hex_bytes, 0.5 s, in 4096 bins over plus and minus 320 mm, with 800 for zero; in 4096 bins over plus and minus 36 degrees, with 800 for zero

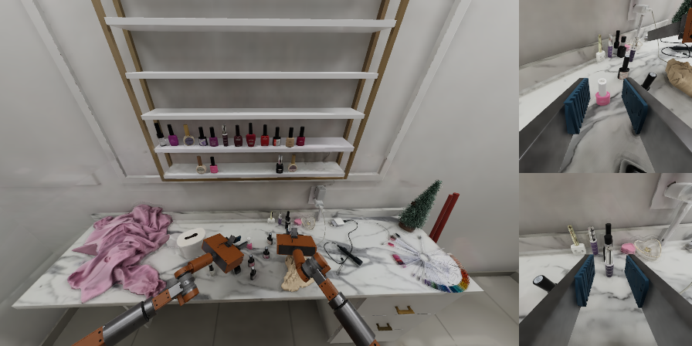R 159 700 539, 5 43 90, 100 1 -6, 34. L -82 697 482, 59 42 69, 76 0 -65, 34. Base. Camera 811, 0 55 84, 100 0 0

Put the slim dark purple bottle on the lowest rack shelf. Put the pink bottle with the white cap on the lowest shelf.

7F080288F80B8107FB9C87B57E58487EB7E07F79CC800800800
